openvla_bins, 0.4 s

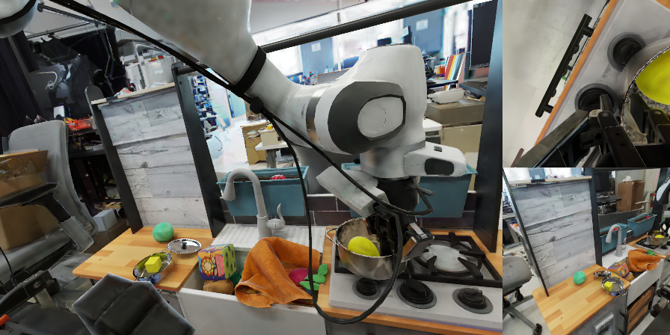R 249 162 434, 18 94 28, -18 -25 95, 27. Camera 411, -19 -94 -30

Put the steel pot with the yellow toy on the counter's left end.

128 128 128 128 129 128 1
